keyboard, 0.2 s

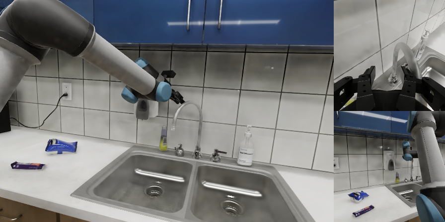R 73 104 934, 70 57 42, 51 0 -86, 45. Camera 429, 1 17 99, 100 -6 0

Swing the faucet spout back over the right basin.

> d3 s6 q2 x1
